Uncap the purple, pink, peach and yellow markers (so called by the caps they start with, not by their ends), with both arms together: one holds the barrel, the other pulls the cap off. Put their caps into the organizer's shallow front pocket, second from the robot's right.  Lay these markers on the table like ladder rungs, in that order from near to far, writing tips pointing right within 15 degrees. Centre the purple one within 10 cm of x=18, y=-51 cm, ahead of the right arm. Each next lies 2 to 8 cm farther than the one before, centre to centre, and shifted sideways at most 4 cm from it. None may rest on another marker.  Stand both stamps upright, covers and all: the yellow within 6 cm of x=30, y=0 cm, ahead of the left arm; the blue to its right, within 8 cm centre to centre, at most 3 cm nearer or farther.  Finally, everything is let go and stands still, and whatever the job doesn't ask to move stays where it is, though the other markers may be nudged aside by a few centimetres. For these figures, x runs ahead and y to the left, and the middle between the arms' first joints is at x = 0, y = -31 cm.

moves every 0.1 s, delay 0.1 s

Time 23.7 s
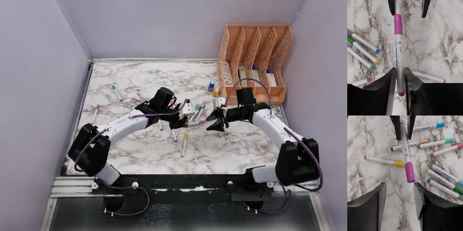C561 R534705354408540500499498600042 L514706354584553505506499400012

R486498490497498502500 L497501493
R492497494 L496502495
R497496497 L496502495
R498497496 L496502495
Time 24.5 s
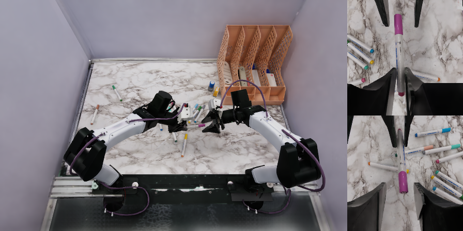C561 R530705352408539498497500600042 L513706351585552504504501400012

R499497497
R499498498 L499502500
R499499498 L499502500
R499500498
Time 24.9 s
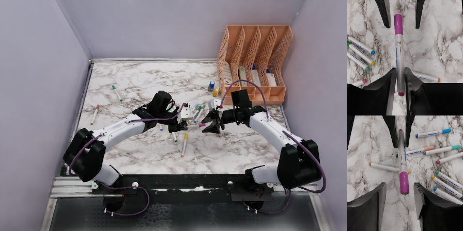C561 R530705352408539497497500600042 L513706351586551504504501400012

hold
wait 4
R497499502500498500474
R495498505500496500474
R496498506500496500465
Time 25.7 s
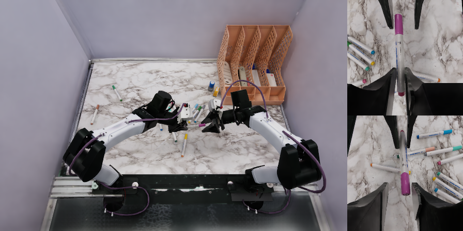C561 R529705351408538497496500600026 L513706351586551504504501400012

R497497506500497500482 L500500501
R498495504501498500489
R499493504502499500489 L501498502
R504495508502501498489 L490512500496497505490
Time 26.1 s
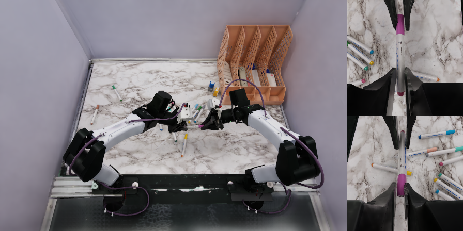C561 R529705351408538494495502600011 L513706351586552503504500400012

R509496512502504497490 L479525499492494510490
R518499513502505494490 L467538496488491515490
R526501513502507492490 L456552492483488520490
R545498513502506492490 L457550493484489520490
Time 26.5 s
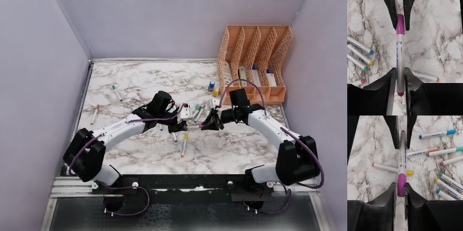C561 R529705351408538494494502600011 L513706350586551503503500400012

R564495514501507492490 L457549493484489520490
R584496527501518490490 L469552489484488522490
R596501537500528488490 L479558482483489524490
R586504537500530490490 L523536481494495514490
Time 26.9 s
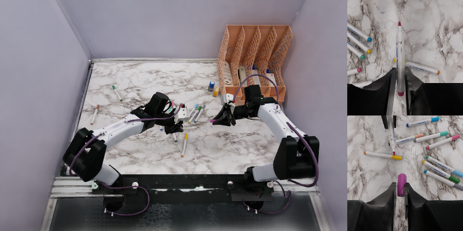C561 R546702358409540507507500600012 L508713351581559504510494401012

R581506542499533490490 L555519485504498506490
R581508547498538490490 L574510486508500501490
R583509553498542490490 L585500492512501496490
R583510553497545491490 L585502496512502493490
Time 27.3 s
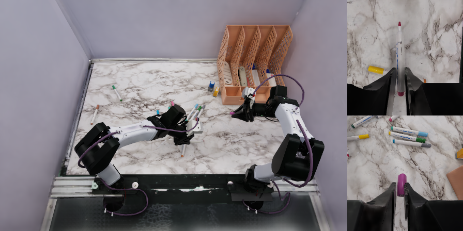C561 R569703369418546535540500592012 L520724340574568498505492400012

R584511551496547492490 L581510496511503492490
R584514547495549494490 L559523499507501494490
R586515546494550495490 L540530503505499497490
R587516546495550496490 L524526507503497498490
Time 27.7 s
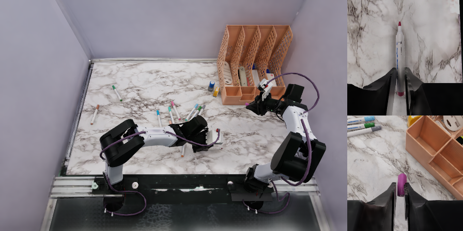C561 R589705381441551563572499569012 L540732334575566496497498400012

R589515547495549496490 L518520509503496498490
R590512552498548495490 L516509508503497497490
R591507557501547494490 L511508505502497499490
R572510563503538493490 L506507503501497501514
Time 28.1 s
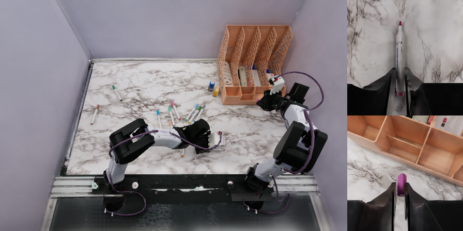C561 R608713392469558575593504535012 L544737335577564498497500400012

R552516563504529493490 L504507502500497502514
R533522552504519494490 L503506502500497503513
R521524542504513495490 L503505501500497503500
R518518530504509495490 L500488503499495504500
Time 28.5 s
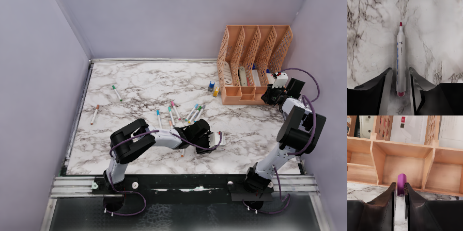C561 R618724405487561578599504513012 L544737336577564499497501400025

R519513524504508494490 L498471504499492505500
R520503520504507494490 L490451518499474505500
R518497517504506494490 L484432531500457502500
R517494514503505494490 L476434542502445498500
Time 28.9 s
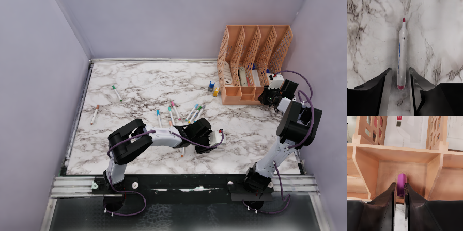C561 R619731408488562578599505511012 L542733337573568504507499400025

R517493512503505494490 L468448548502440497500
R517493512503505494514 L459473548501438499500
R517493512503505494510 L452491545499437501500
R515488510503504495509 L449498542499437501500
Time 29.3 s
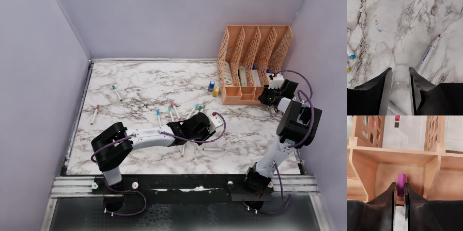C561 R620731409490562578599504510017 L535719348563567540553500415025

R511484505503503496500 L448497540501437500500
R506477495501502498500 L449495540503437500500
R503470486499501499500 L451494540504438500500
R502457474 L455495542505439500500
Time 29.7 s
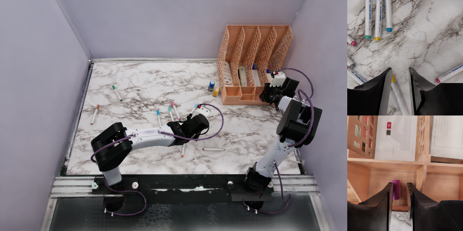C561 R622729411494561579600501507021 L522720356533570564588501453025

R501444465500499500500 L453502542505440502500
R504445465502500499500 L452506546505444503500
R507456467502500499500 L455505548505449503500
R503480475 L461502545506460503500
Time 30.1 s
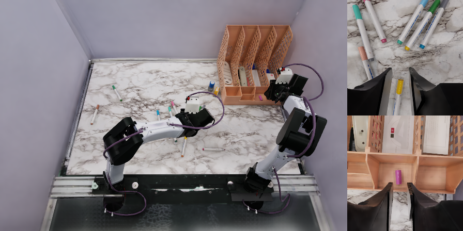C561 R623713405496558581600499506021 L514722367498570572600500502025

R498498481497498501500 L467499541506469503500
R496505485496498502500 L475496526506480504500
R497505487497498502500 L482494515506487504500
R497504488497498501500 L488493508506492505500
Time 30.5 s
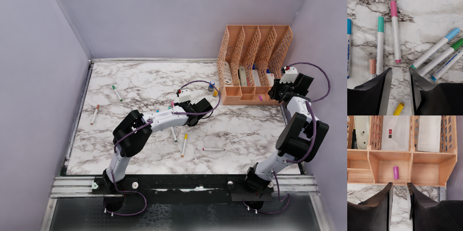C561 R624709403497558581600499505021 L507724377480570569596499529025

R497503489498498501500 L490493507506494505500
R498502490 L491493508506495505500
R498501492 L492493508506496505500
R499500495 L492493507505496505500
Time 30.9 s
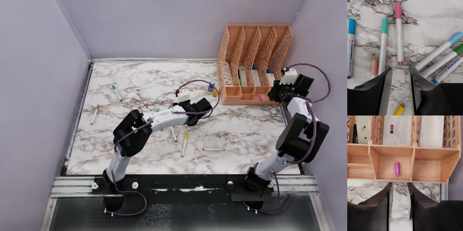C561 R623710401495560580600500506021 L506724378477569569595499532025

R499500498 L494495505504497504500
L495497504502498503500
L497499502
hold
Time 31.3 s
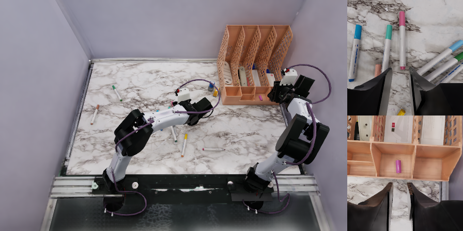C561 R623710400495560580600500507021 L504722379473565571594501535025

hold
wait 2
L499511511501500498500
L497523522
L497535526501500497500
